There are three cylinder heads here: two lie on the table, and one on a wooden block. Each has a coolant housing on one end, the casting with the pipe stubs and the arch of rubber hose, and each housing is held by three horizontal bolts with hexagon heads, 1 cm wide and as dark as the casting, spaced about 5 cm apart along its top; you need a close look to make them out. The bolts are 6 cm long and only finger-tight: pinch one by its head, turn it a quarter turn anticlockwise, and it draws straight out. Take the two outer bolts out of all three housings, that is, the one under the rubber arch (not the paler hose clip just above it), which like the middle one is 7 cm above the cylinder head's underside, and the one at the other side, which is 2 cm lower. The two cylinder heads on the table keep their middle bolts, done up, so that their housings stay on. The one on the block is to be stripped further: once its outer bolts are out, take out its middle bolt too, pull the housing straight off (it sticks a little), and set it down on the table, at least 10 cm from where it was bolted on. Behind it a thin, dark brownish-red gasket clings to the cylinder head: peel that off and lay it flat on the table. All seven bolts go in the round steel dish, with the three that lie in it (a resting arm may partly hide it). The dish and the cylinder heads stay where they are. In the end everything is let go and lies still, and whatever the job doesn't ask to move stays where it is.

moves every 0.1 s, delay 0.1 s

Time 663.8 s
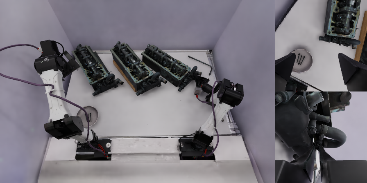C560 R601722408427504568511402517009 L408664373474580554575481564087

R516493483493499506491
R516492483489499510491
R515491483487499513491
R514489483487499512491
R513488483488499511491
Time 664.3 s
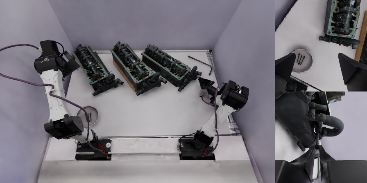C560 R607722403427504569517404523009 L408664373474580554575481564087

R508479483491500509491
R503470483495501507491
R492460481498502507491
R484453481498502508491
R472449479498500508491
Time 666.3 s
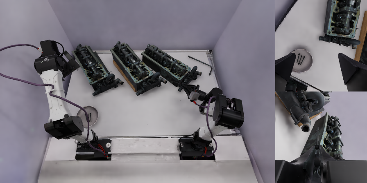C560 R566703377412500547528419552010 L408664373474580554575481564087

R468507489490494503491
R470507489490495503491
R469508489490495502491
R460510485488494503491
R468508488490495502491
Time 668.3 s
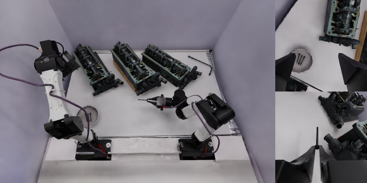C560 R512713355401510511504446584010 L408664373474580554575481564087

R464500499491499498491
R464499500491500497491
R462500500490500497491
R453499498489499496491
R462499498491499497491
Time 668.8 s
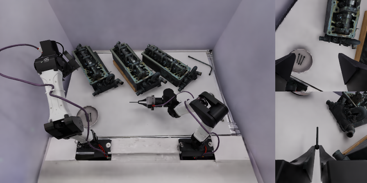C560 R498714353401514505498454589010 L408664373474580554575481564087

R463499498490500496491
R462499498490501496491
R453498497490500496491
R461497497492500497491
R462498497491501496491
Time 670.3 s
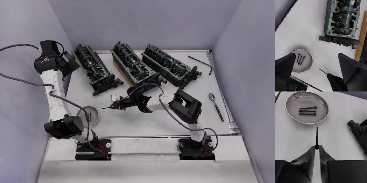C560 R455716346404527494488479597010 L408664373474580554575481564087

R462496490492502496491
R463500488492502496491
R463502488491502495491
R455502489491503495491
R465500489493502496491
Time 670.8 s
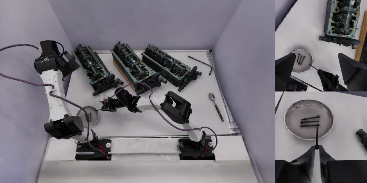C560 R441718343406532493488488599010 L408664373474580554575481564087

R470503486493502495491
R474504488493502495491
R471503491494503496491
R475502491495502497491
R480503490495502498491
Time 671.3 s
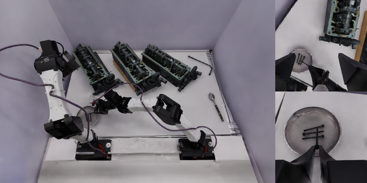C560 R430722339408537491489495599010 L408664373474580554575481564087

R483502492496501499491
R484499494497501500491
R485497495
R486495494
R487492494
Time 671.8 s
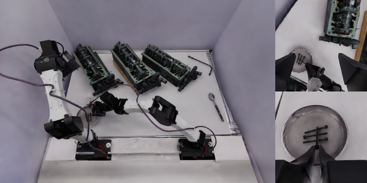C560 R426727338409540490489500599010 L408664373474580554575481564087

R488493494
R488494495499501502491
R488494496
R489493496
R491492496
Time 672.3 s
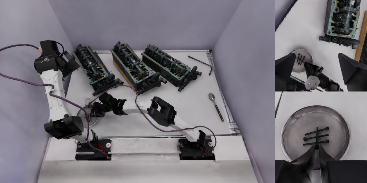C560 R425728337409540490489500599010 L408664373474580554575481564087

R492492496
R493491496
R492491496
R493492496
R495492497
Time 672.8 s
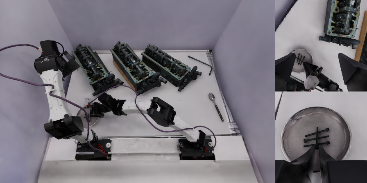C560 R423728337409540490490501599010 L408664373474580554575481564087

R498495499
R500498501
R500498502
R500498502
R500498502
R500498502
R500498502
R500498502
R500498501
R500498501
R500498501
R500498501500500500514
R500497501500500500513
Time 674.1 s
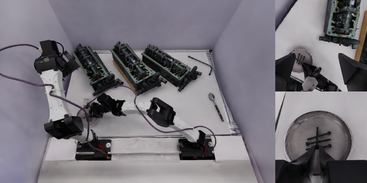C560 R422727336409539490490501599010 L408664373474580554575481564087

R500493501500500500512
R501489501
R502477501
R503464501
R512451506499501501500
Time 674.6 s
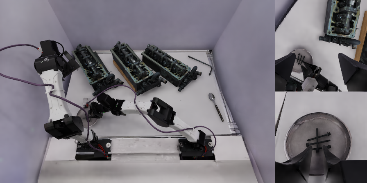C560 R422725336409540490490501599022 L408664373474580554575481564087

R522440511499501503500
R538432517498502505500
R553432522497502506500
R559452521496502504500
R556470516496501504500
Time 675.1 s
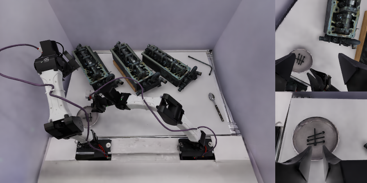C560 R432708341408538492493503600022 L408664373474580554575481564087

R550485508496500503500
R535493501497498503500
R534494497498498504500
R536491499499499505500
R546493501499500505500
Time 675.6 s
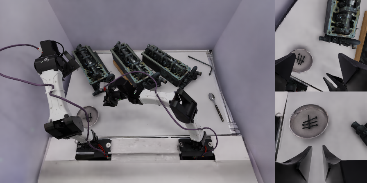C560 R448706347408538494497508600022 L408664373474580554575481564087

R536488503499500506500
R536488506500500507500
R536492503500500507500
R544500501499500505500
R535498497499499505500
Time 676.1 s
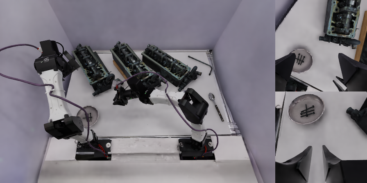C560 R463707350407536497500510599022 L408664373474580554575481564087

R535495501500500506500
R537495502501500507500
R545499502500501506500
R536497500500500505500
R535496502501501506500
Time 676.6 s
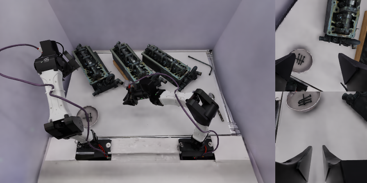C560 R478710353406534500504513599022 L408664373474580554575481564087

R536496501501500506500
R544501500501501506500
R536500499501500505500
R536498502501501505500
R536497501502500505500
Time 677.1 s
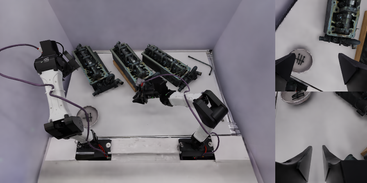C560 R492710358405530506510514598022 L408664373474580554575481564087

R543501501501501505500
R536501500502501504500
R535501501502501504500
R535501501503501504500
R542502502503501505500
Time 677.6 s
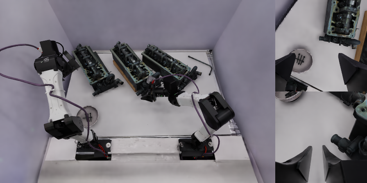C560 R505711362404527512516516597022 L408664373474580554575481564087

R535501501503501504500
R534501501503501504500
R534501500503501504500
R541502501503502504500
R535502501503502503500
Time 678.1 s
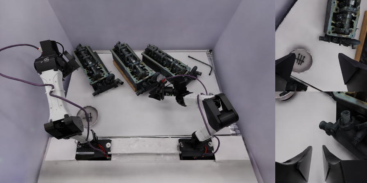C560 R519711367405523519523516596022 L408664373474580554575481564087

R533501499503501503500
R533501499504501503500
R539503500503502504500
R533503498503502503500
R532502497503502503500
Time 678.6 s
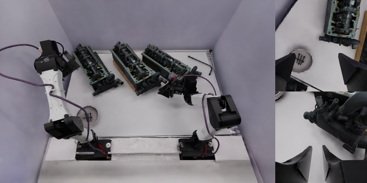C560 R535711374406519530533515593022 L408664373474580554575481564087

R532502495502502503500
R538502497502503504500
R532503496502503503500
R530503494502502503500
R530505493501502503500
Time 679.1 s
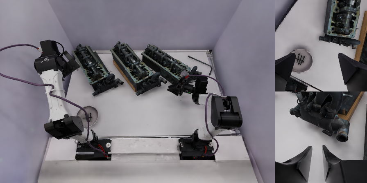C560 R549710379410515540542513590022 L408664373474580554575481564087

R537505495501504504500
R531507494500503503500
R529509493499503503500
R529512493499503504500
R536513495498505504500
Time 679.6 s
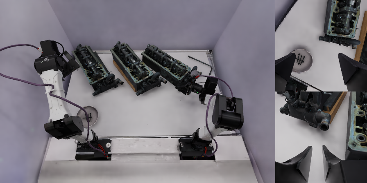C560 R563709381413512548550511586022 L408664373474580554575481564087

R530513495498504504500
R528514495498504503500
R528516497500504502500
R534519499500505502500
R527514499500504501500
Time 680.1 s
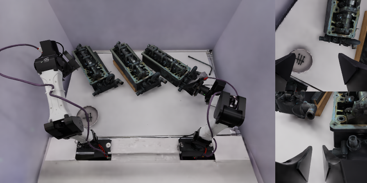C560 R577713383419510558558515580022 L408664373474580554575481564087

R526515501501504500500
R522516501501503500500
R521521500500503501500
R519524501499504501500
R513519502500503500500
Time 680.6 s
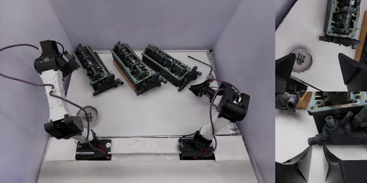C560 R589719385425511565566516573022 L408664373474580554575481564087

R509515503501502499500
R503510505
R499508506
R495506506
R495505504
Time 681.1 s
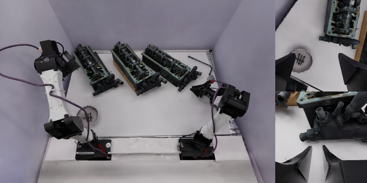C560 R592723388427511568569514571022 L408664373474580554575481564087

R492504504
R489503504
R490504502
R491505502
R492505501
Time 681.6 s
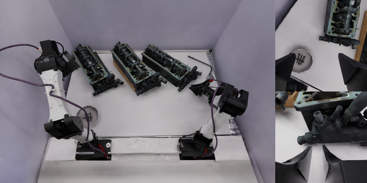C560 R591723390428511568569513571022 L408664373474580554575481564087

R493506500
R493506499
R494506498
R495506498
R494506498
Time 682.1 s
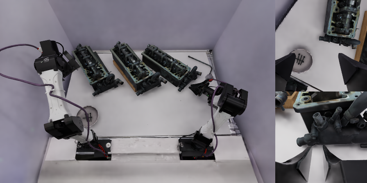C560 R590723391428511569569513571022 L408664373474580554575481564087

R494506497
R495505497
R497504497
R498503497
R498503497
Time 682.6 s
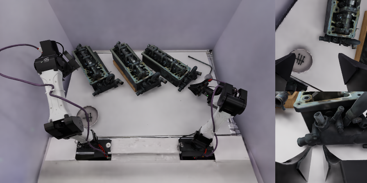C560 R589724390427511568569514571022 L408664373474580554575481564087

R499502498
R499502498
R499502498
R499502498
R499502498
R499501498
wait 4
R497500500
R494500501
R492500503
R492499505501499500500
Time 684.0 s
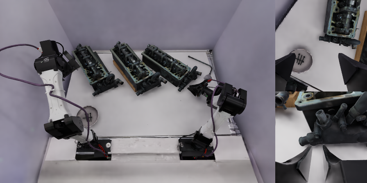C560 R588725390427511567568516571022 L408664373474580554575481564087

R494499507
R496499507
R497498508
R498497508
R499496508
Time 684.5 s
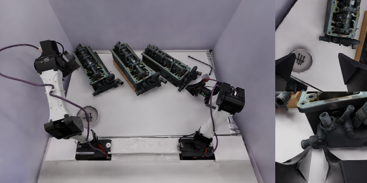C560 R585726391426511566567517572022 L408664373474580554575481564087

R500496508
R500496508
R500496508
R500496508
R501496508
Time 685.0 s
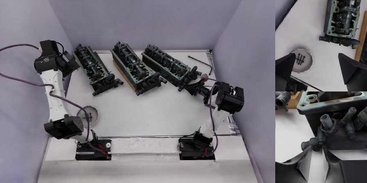C560 R583726391426512566567518572022 L408664373474580554575481564087

R502496508
R502495508
R502495508
R501495508503501499500
R501494508503501499500
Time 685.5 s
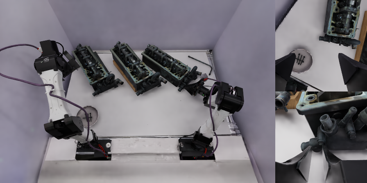C560 R583726392426512567567518572022 L408664373474580554575481564087

R501494508503501499500
R501494508503500498500
R501494507504500498500
R501494507504500498500
R501495507504500498500
R501494507504500498500
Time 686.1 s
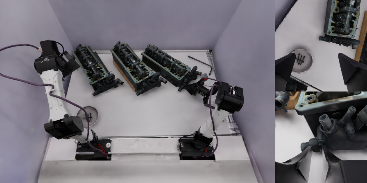C560 R583726392427512567568519571022 L408664373474580554575481564087

R501495507503500498500
R501495507503500498500
R501495507503500498500
R501494506503500498500
R501494506503500498500
R501494506503500498500
R501495506503500498500
R502494506503500498500
R502494505503499498500
R504494502503500498500
R507494501503500498500
R509495499504500498500
R511495497504500498500
R513494496503500498500
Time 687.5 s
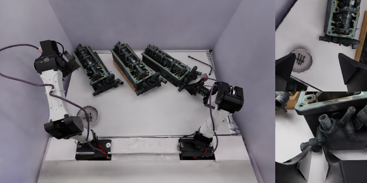C560 R583726392427512567568519571021 L408664373474580554575481564087

R513495495503500498500
R513495493
R512496490
R510496490
R507495491
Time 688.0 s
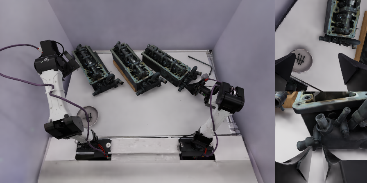C560 R586726392427512568569514571021 L408664373474580554575481564087

R505494492
R505494492
R505493493
R505493493
R504494494
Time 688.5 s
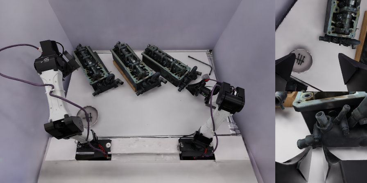C560 R586726392427512568569514571021 L408664373474580554575481564087

R502497495
R499501496
R499502497
R499502499
hold
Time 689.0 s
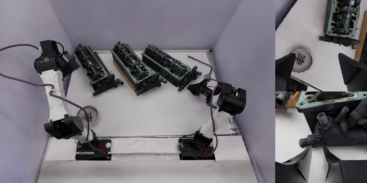C560 R587724390426511567568515572021 L408664373474580554575481564087

hold
R498501501
R495501503
R493501504
R493501506
R492501507
R492502508
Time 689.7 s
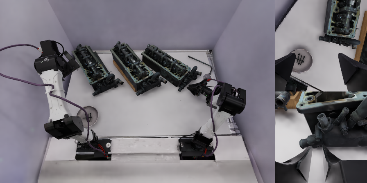C560 R587724391426511567567515572021 L408664373474580554575481564087

R493503508
R495503508
R495504508
R495504508
R496504508
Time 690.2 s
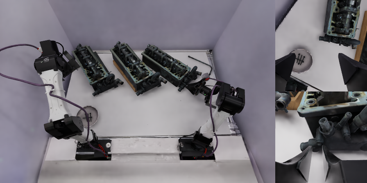C560 R585723392426511566567514573021 L408664373474580554575481564087

R496505507
R497505507
R497505507
R497505507
R497506507
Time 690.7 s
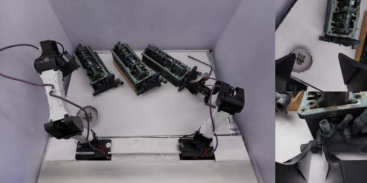C560 R584723392426511567567514572021 L408664373474580554575481564087

R497506507
R497506507
R498506506
R498506506
R498506506
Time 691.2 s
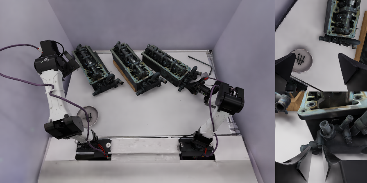C560 R584723393426511567567514572021 L408664373474580554575481564087

R499506506
R499505505
R499503504
R500500503
R500499502
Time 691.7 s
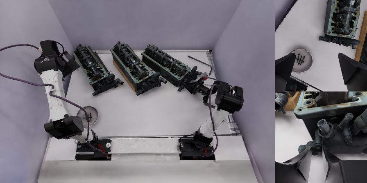C560 R583725394427511567568516571021 L408664373474580554575481564087

hold
hold
hold
R501499501501500500478
R501499501501500500478
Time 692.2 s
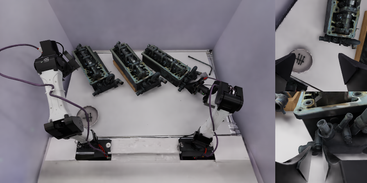C560 R583725394427511568569516571018 L408664373474580554575481564087

R501499500500500500486
R500499499500499500488
R500499499502499499488
R500499499503499497488
R499499499508498493490
R499499498512497489490
R498499497518497484490
R498499497522496479490
